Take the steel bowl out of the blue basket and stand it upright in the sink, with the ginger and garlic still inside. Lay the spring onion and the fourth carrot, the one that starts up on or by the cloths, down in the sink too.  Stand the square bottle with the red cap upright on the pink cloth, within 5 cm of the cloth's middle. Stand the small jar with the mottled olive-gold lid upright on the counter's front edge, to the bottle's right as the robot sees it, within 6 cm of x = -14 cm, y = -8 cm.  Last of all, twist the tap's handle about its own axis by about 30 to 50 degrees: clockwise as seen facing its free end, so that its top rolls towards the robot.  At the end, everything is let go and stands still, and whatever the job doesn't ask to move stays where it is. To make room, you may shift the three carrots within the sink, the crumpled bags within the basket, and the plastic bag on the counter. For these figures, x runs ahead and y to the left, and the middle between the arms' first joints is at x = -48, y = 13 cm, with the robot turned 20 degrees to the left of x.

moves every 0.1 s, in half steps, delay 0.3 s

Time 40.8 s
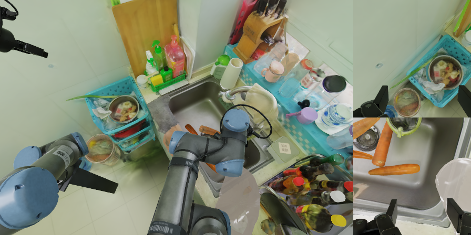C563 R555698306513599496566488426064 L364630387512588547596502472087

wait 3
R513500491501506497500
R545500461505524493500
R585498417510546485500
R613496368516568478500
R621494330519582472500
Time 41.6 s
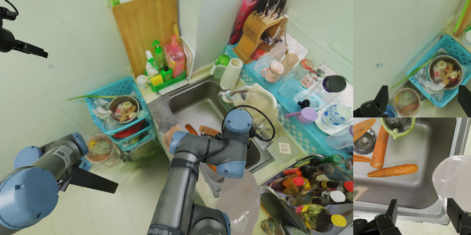C563 R557697304514599496561488422064 L364630387512588547596502472087

R612492301519588467500
R587490291515588467500
R559488299512580471500
R532490334509564475500
R514494389507540483500
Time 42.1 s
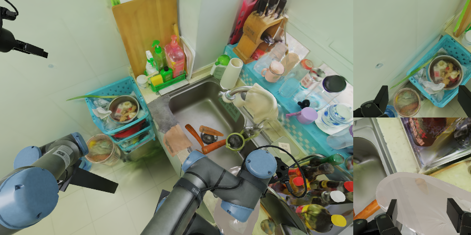C563 R581696270532595495507493400064 L364630387512588547596502472087

R502498452503518492500
R501500488
hold
hold
hold
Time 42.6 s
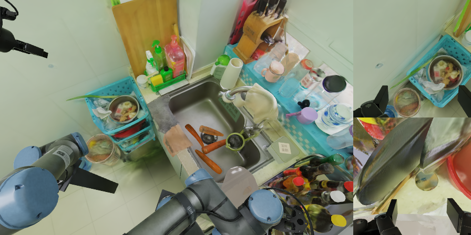C563 R587694242542590487469501405064 L364630387512588547596502472087

hold
L496512505499502503500
L483548520493506508500
L469602539485514519500
L463654554477522530500
L463694554472530537500
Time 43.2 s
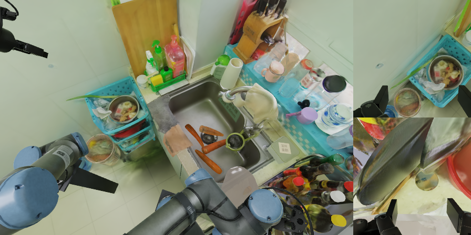C563 R588694242542590487469500405064 L363632388511588546596503471087

L471722544469536544500
L482732525467538549500
L494730501468540551500
L499710480470540550500
L500680462474540545500
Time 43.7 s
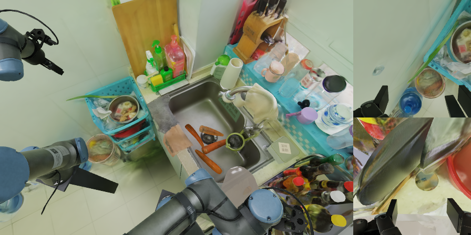C563 R588694242542590487469500405064 L356671398494596528584520450087

L503642453479534541500
L502604456483526532500
L502562470490516519500
L500526487496508509500
L500506496
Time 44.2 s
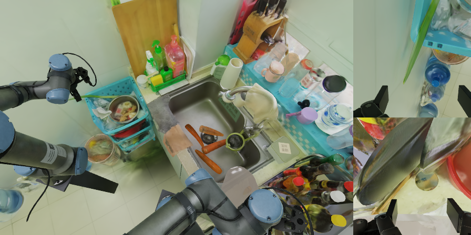C563 R588694242542590487469500405064 L355713393465593514555532423087

hold
hold
hold
L497508508500508500487
L493516517500514500487
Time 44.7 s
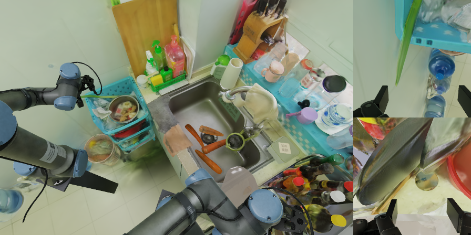C563 R588694242542590487469500405064 L355718390460591513549533420087

L491520521499518498488
L491520521499516498483
L491520521500518500482
L490522523500518500484
L489520522500518500500
